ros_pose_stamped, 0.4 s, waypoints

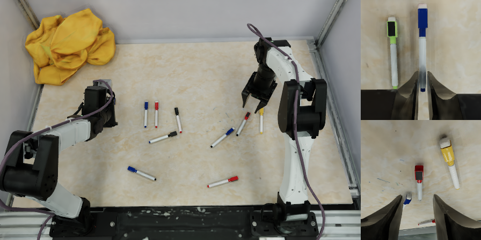R 396 -247 61, -5 6 -100, -51 -86 -3, 39. L 366 257 48, 69 0 -72, 1 -100 1, 8. Camera -162 -22 975, 48 3 -87, 0 -100 -3
right_pose: {position: {x: 0.3962, y: -0.2467, z: 0.0613}, orientation: {x: -0.964, y: 0.263, z: 0.034, w: 0.024}}
right_gripper: {position: 0.0395}
left_pose: {position: {x: 0.3663, y: 0.2567, z: 0.0480}, orientation: {x: 0.928, y: 0.004, z: 0.372, w: 0.003}}
left_gripper: {position: 0.0079}

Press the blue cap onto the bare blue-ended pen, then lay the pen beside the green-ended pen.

right_pose: {position: {x: 0.3922, y: -0.2467, z: 0.0513}, orientation: {x: -0.965, y: 0.256, z: 0.048, w: 0.010}}
right_gripper: {position: 0.0385}
left_pose: {position: {x: 0.3643, y: 0.2607, z: 0.0200}, orientation: {x: 0.931, y: 0.005, z: 0.365, w: -0.001}}
left_gripper: {position: 0.0000}
